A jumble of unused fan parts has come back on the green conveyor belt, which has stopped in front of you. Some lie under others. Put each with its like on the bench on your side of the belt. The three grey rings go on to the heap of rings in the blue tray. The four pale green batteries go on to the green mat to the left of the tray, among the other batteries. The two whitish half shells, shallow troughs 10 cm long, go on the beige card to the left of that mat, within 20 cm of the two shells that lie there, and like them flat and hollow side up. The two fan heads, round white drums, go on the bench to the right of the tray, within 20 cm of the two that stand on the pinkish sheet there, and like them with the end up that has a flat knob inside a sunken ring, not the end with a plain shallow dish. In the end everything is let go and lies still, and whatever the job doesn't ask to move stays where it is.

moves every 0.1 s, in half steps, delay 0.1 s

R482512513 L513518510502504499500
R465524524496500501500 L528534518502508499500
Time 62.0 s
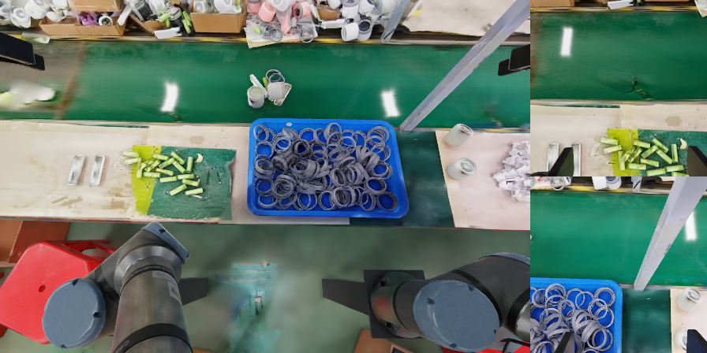C569 R603578325501587550600499501088 L401578328501587550600500498088

R431546545493500501500 L554566533504516499500
R404564566490500501500 L574590547506522498500
R377580584487500500500 L596618560509530498500
R357594595484502500500 L612636570510534497500
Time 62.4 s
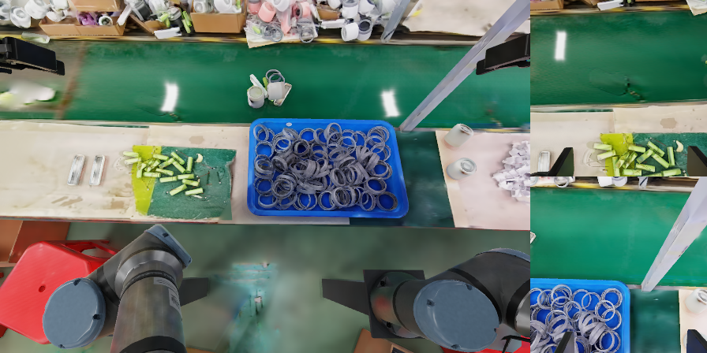C569 R597582330500588548600499501088 L406584332504586551600499493088

R346602602483502499500 L623650574510536497500
R338606606482502500500 L629656577510538497500
R334608607482502500500 L633660579510540497500
R331608610483500501500 L634662578510540497500
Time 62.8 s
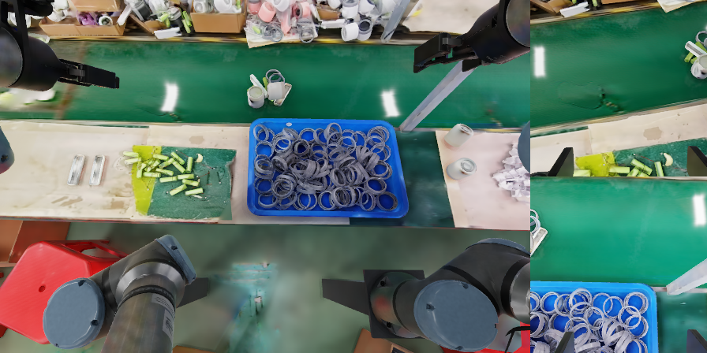C569 R579594342501591541600499500088 L419601341513584553598499478088

R331608610483500501500 L637662578512540495500
R329608611483500501500 L636662576512540495500
R330608612483502501500 L636662576512540495500
R330608612483502501500 L634662575510540497500
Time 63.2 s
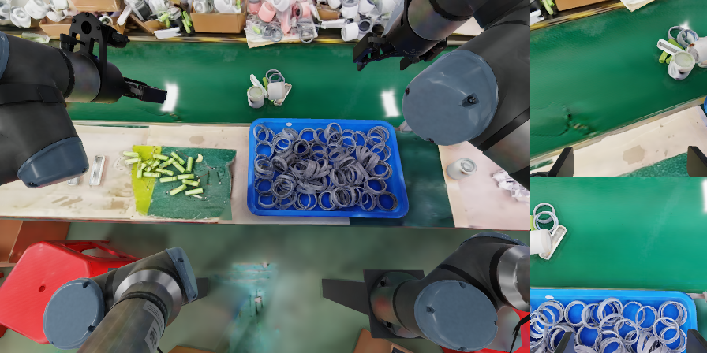C569 R559607355501594534600499500088 L435620351523581554593499462088

R330610612483502501500 L625650570510536497500
R330610612483502501500 L617640563509534498500
R332610611483500501500 L597616552507528496500
R332610611483500501500 L579594540506522498500
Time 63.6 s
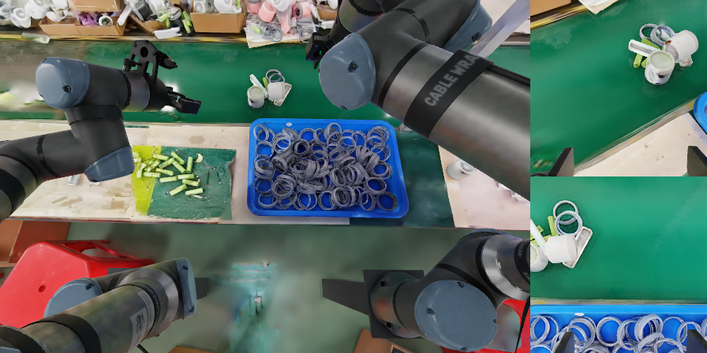C569 R539620369500596527600500499088 L450638360532578554586500449088

R343604602484500500500 L553564526504516499500
R353596596484500500500 L534540516502510499500
R379580579487500500500 L519522507
R401566563490502501500 L510510505
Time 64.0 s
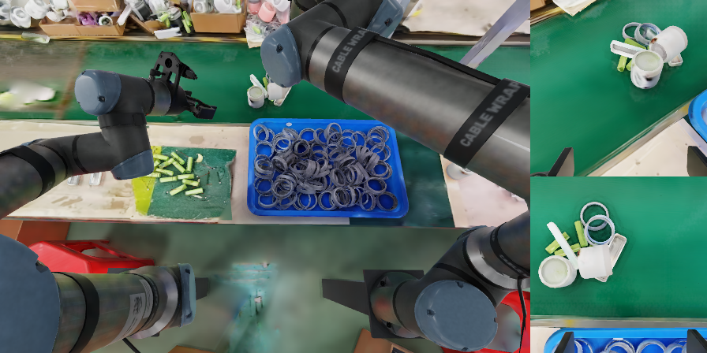C569 R520632381500598521600500499088 L457647364537577552582500443088

R434544543493500501500 L505504503
R458528525
R478516514
R488508508
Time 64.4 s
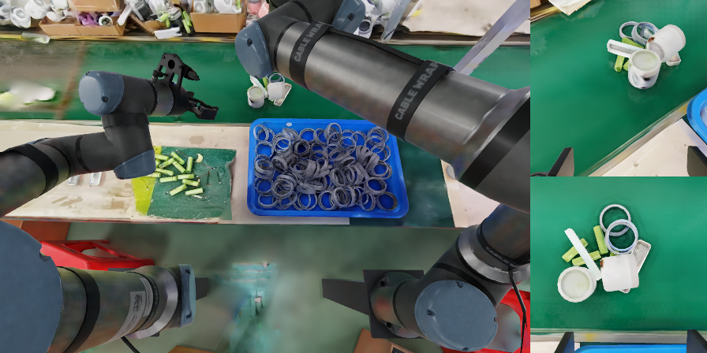C569 R511638387500598518600500499088 L458648364538577552581500442088

R493504504
R496502501
hold
hold
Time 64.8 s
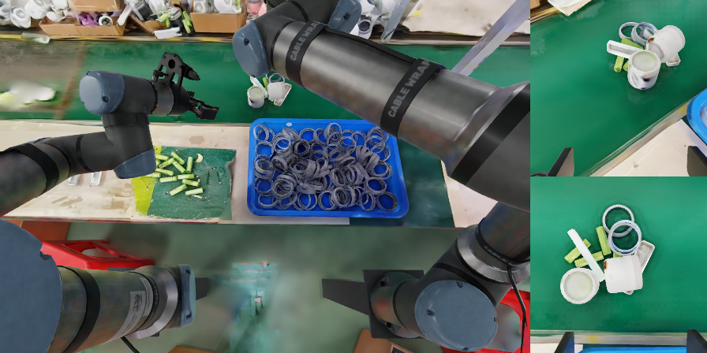C569 R510639388500599517600500499088 L458648364538577552581500442088

hold
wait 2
R487504519499492498460 L483496486491500508500
R474510538496484498460 L467492473480500514500
R455536567490468498460 L440496454467500526500
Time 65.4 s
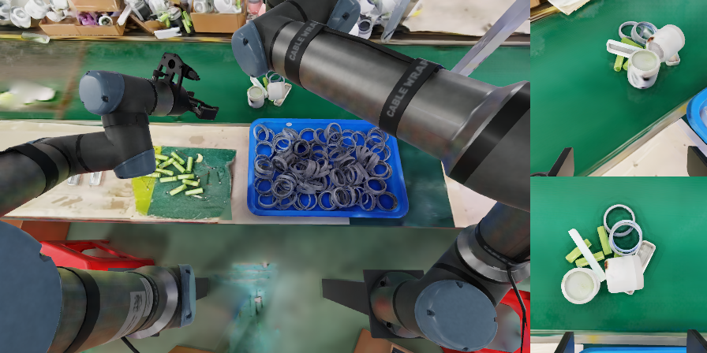C569 R510639388500599517600500500088 L458648364537578551581500442088

R440562593486454496490 L418498438453500534500
R427594612482442497460 L401506424443500541500
R417618625479432497471 L389512413437500546500
R420628623479432497482 L390518410435500547500
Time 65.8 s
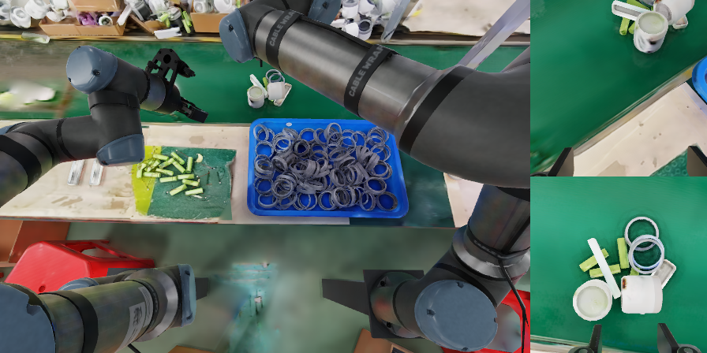C569 R503645398499599512599499517048 L449648358526589537581500442088

R424628617479432497482 L391522412437500546500
R438612597483442496495 L407522424444500539500
R450594580485452497500 L422522435453502534500
R467566554490468498500 L447518456465502524500
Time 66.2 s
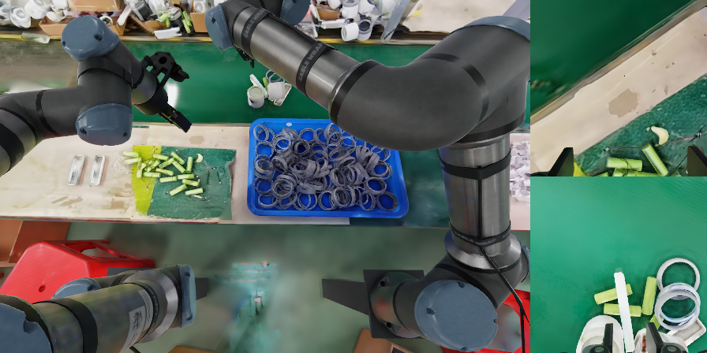C569 R493660412498600503590501543030 L436651348509599512582500442088

R480542532494480500500 L467512473479502515500
R491524518497490500500 L483508486488500508500
R496512508 L492504494494500505500
R500506506 L495502497
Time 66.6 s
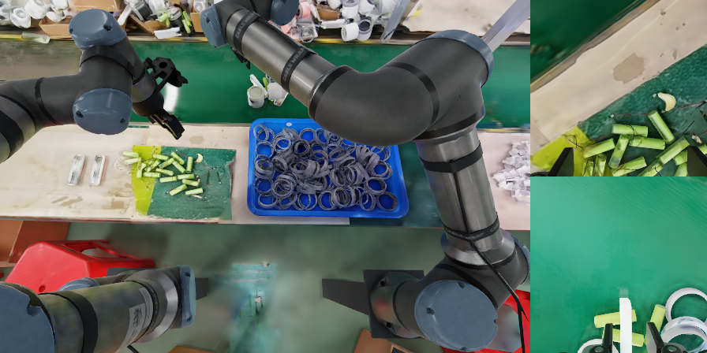C569 R490666417499600499585502553030 L431652343501600501581500442088

R500502503 L499502498
hold
hold
hold
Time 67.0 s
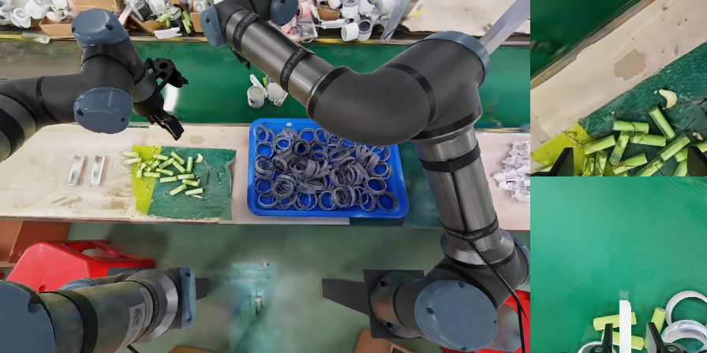C569 R490666417499600499585502553030 L431653343500600500581500442088

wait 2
R500526497
R499552496
R499574496
R498592494
R498586494
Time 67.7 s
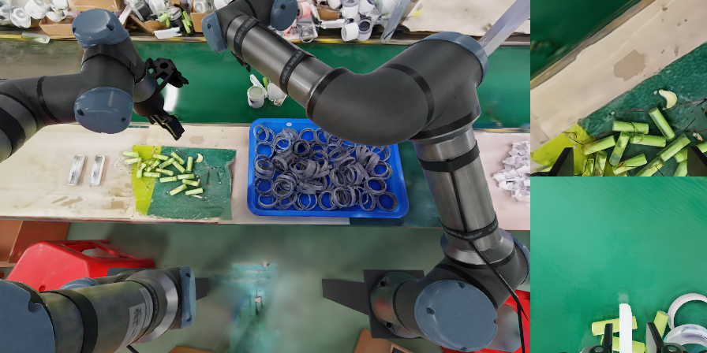C569 R490671417499600499585502553030 L431653343500600500581500442088

R496578495
R497564497
R497552497
R499538498
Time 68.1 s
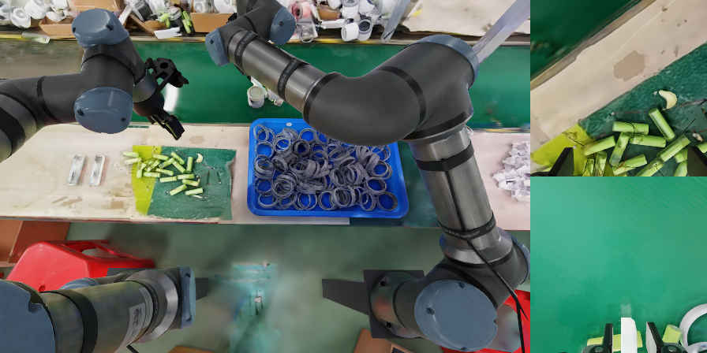C569 R490680417499600499585502553030 L431653343500600500581500442088

R499526498
R499516498500500500470
R499510498500500500470
R499506498500500500470
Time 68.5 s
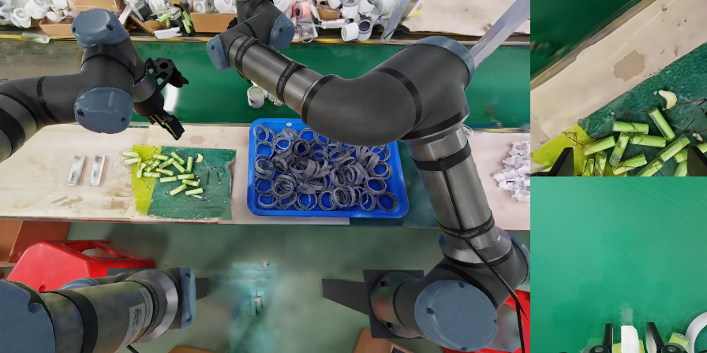C569 R490683417499600499585502553030 L431653343500600500581500442088

R499504498
R499502498499500498484
R499502498499500498488
R499502498499500498488
